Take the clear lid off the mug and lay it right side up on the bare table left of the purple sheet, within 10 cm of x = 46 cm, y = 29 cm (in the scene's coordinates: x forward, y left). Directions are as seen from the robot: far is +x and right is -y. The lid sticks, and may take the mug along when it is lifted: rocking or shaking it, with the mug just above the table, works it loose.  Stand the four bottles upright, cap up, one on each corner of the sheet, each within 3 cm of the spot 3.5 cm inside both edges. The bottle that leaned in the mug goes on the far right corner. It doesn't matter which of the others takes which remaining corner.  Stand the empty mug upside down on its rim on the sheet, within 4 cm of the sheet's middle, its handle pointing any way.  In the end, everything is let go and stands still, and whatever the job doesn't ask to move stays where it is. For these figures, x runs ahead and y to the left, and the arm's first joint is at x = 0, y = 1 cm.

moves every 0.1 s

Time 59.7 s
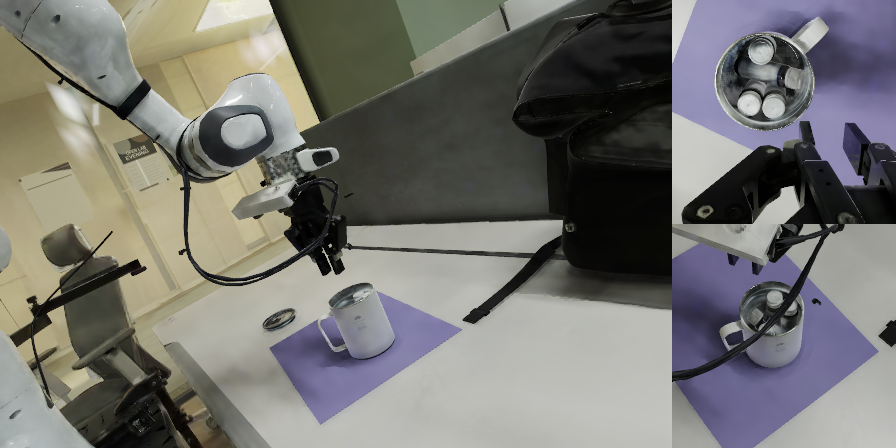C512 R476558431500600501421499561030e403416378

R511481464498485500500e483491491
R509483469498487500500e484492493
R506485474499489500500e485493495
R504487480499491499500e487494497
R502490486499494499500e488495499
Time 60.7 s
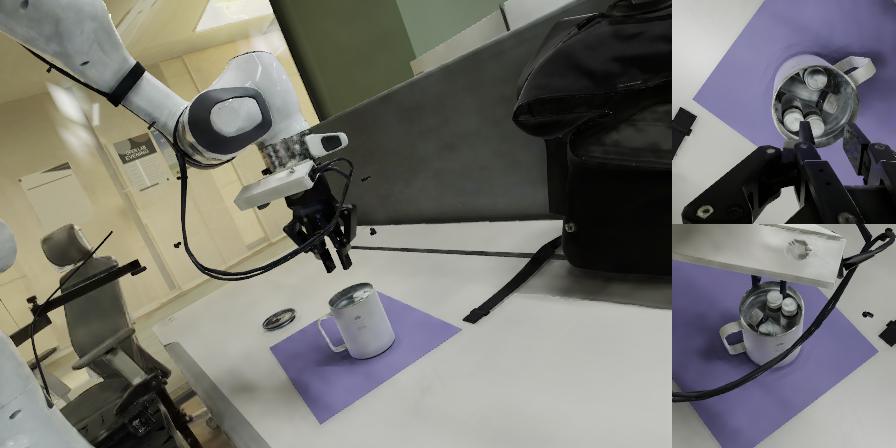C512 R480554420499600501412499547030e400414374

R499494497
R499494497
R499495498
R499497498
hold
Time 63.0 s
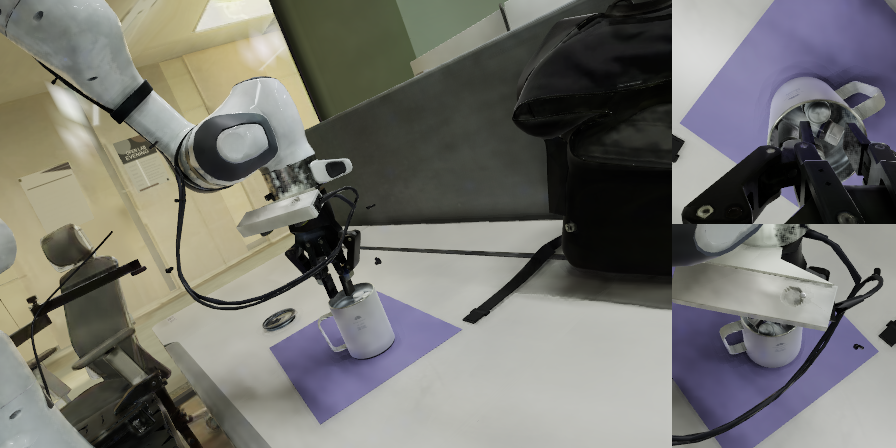C512 R477564415498600501411498546030e406417372

R502521501499502498500
R503519501499502497500
R504517501500502497500
R504514501500502497500
R502514500
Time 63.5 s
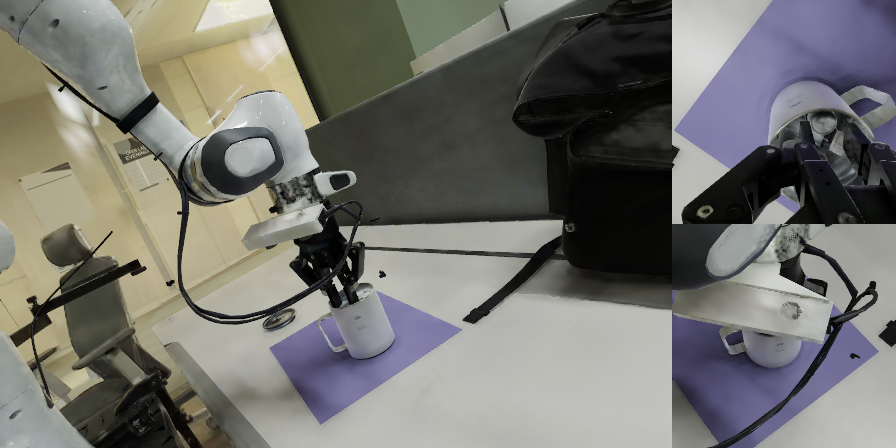C512 R477568415498600501411498546030e409419372

R502515500
R501516499
R501514500
R500511500
R501508501
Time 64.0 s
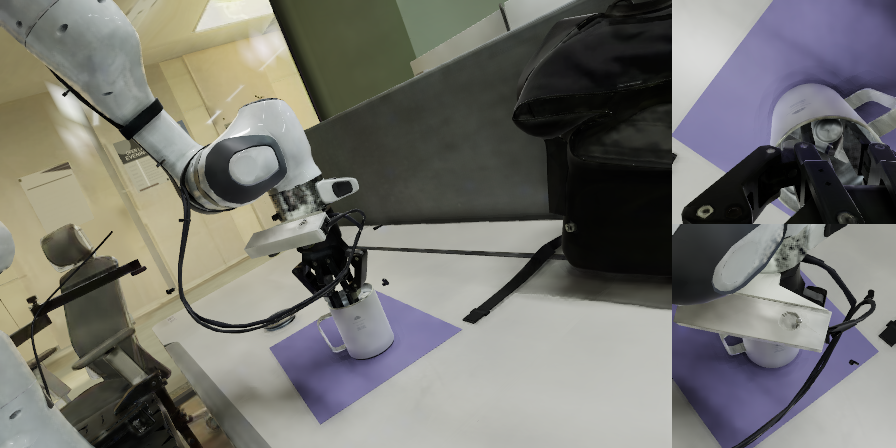C512 R477571415499600501411498546030e411421372

R501506501
R501506501
R501506501
R501505501
R501503501500501499470
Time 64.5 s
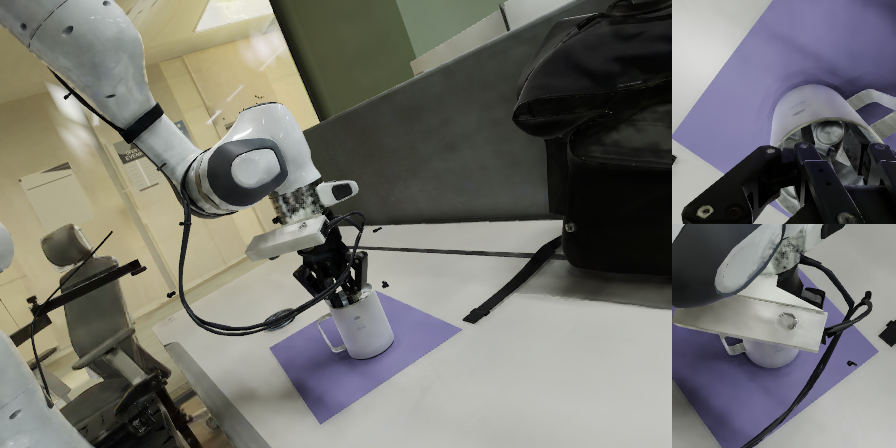C512 R477572415500600500412500547030e412421372

R502501500500500500470
R502500500500500500473
R501500500500500500479
R501500500500500500479
R501500500500500500479
R501493501
R502487501
R503467504
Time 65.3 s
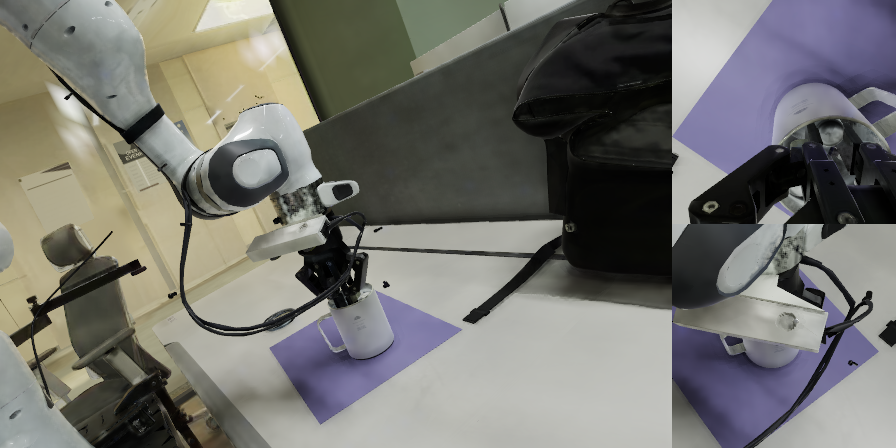C512 R477572415500600500412500547021e411421373

R502449505
R502430506
R502418504
R495427495498505500490
R486440485498512500490
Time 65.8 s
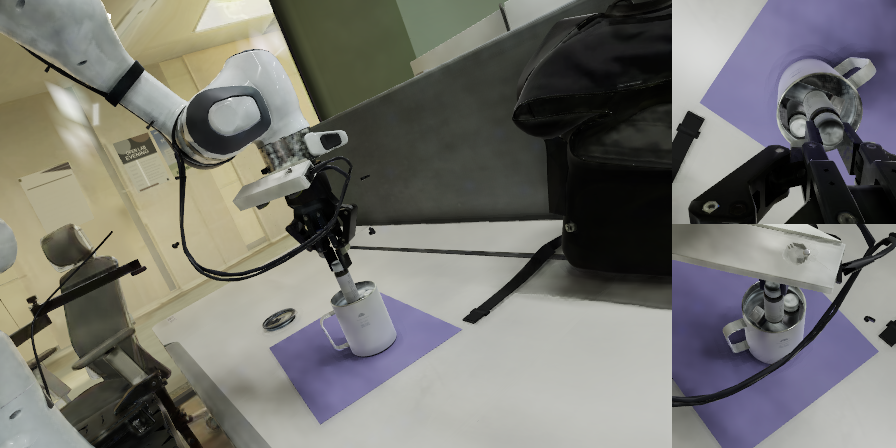C512 R481551418501600502415500552021e398414375

R477467473498519501490
R470488464499522501490
R466506459499525502490
R466516459499527501490
R470521462499528500490
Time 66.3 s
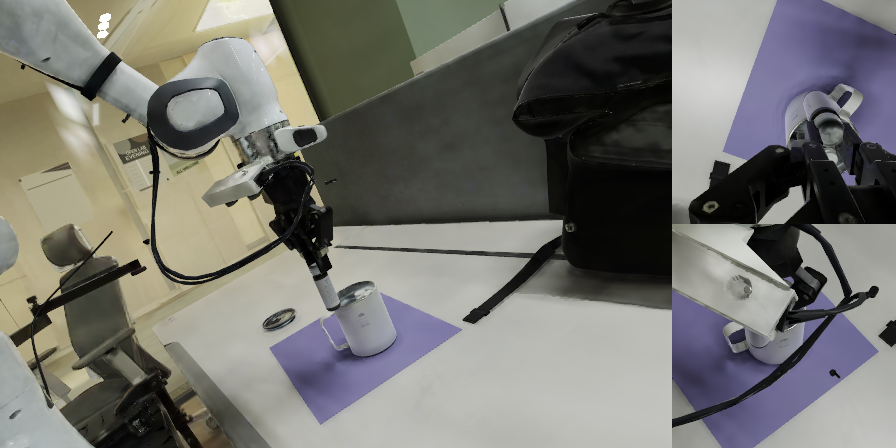C512 R473549407499600500433499574021e387410377

R473524465499529499490
R476526468500529499490
R478528470500529499490
R481532473500528499490
R484533477500525500490
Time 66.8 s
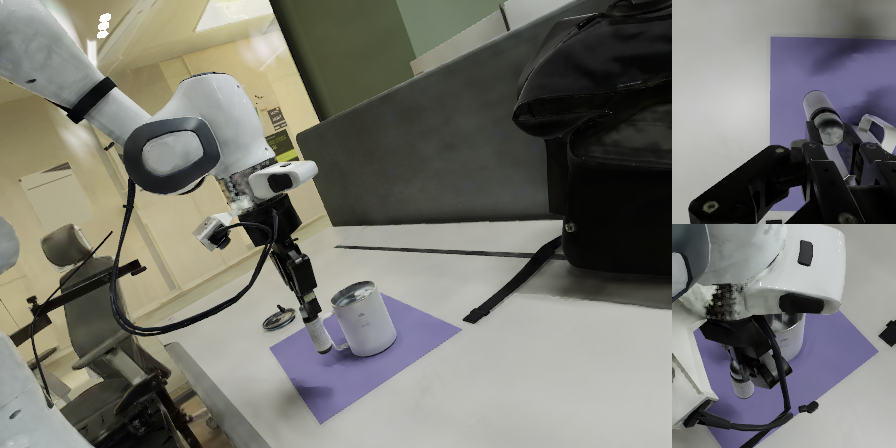C512 R466560397500600500463500593021e389410375

R488528484500519500490
R491526489501515501490
R494522493501513500490
R495520495500511500490
R495518497500509500490
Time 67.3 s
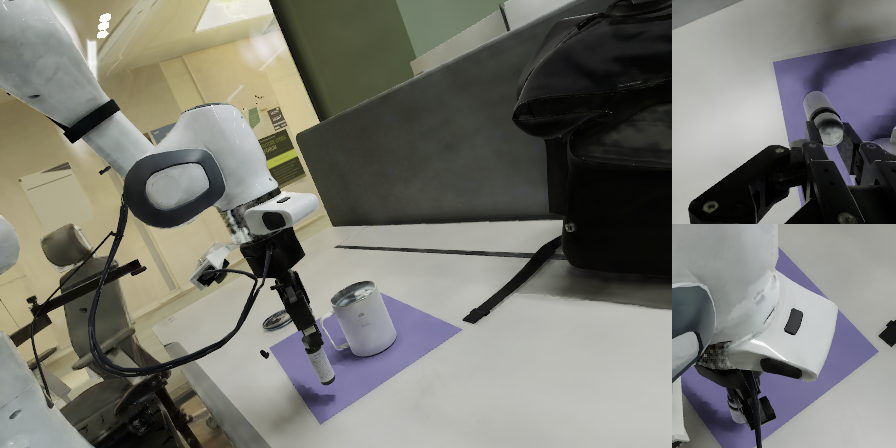C512 R464569393500600500481500598021e397413370

R495515499500507500490
R496511499500505500490
R497509499500503500490
R498508499
R499509500500502500490
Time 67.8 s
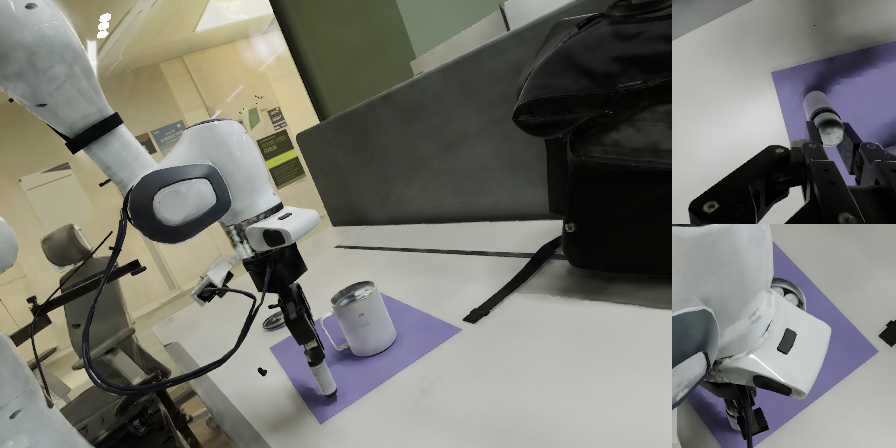C512 R463573392500600500486500599021e401415369

R499508500
R500505500
R501502500
hold
hold
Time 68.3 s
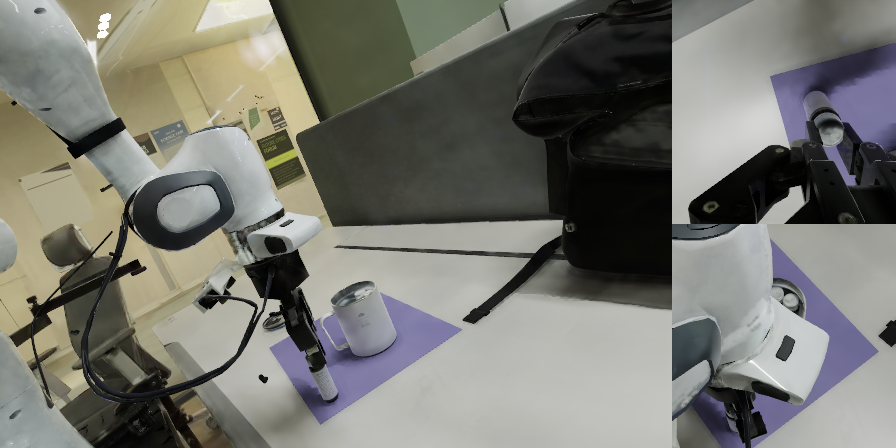C512 R462575392500600500487500599021e403416369

hold
hold
R500499500500500500521
R500499500500500500521
R499500500500500500521
R499500500500500500513
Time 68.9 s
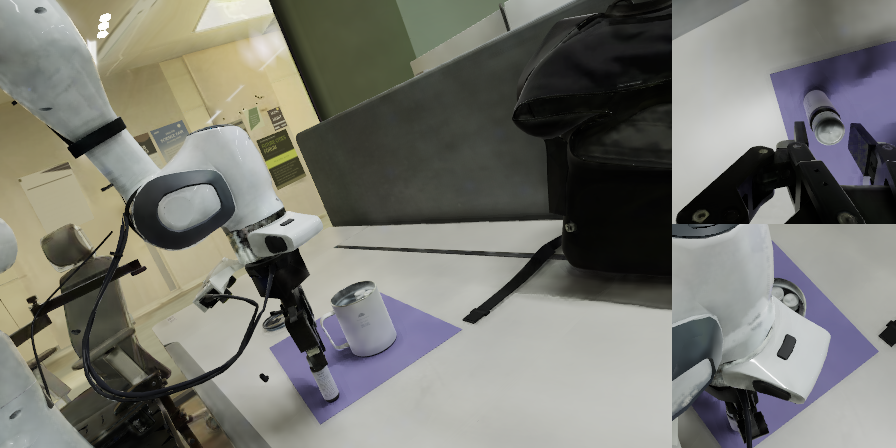C512 R463575392500600500488500599040e403416369

hold
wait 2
R499494500
R499488500
R500473506
R501459512
